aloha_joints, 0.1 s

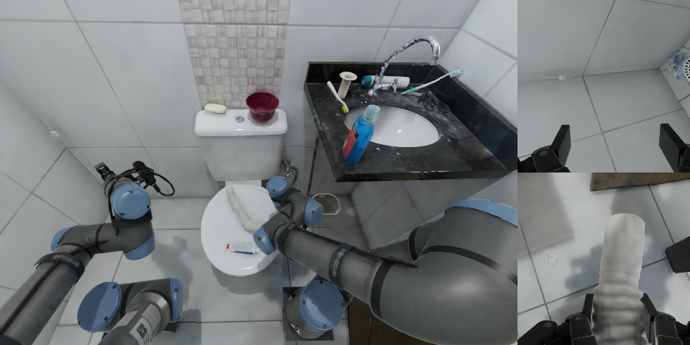R joints -49 -79 -143 -67 80 151, 284 -292 439, -13 -34 -93, -94 33 1, 41. L joints -83 -57 -147 -13 126 66, 352 370 713, 58 65 -49, -33 -36 -87, 78. Camera -76 -115 1300, 62 -2 -78, -1 -100 2
[-1.449, -0.990, -2.564, -0.229, 2.191, 1.157, 0.89, -0.851, -1.377, -2.494, -1.169, 1.396, 2.643, 0.47]

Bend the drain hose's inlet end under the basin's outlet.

[-1.666, -0.876, -2.606, -0.161, 2.258, 1.195, 0.88, -0.859, -1.351, -2.395, -1.319, 1.405, 2.520, 0.02]
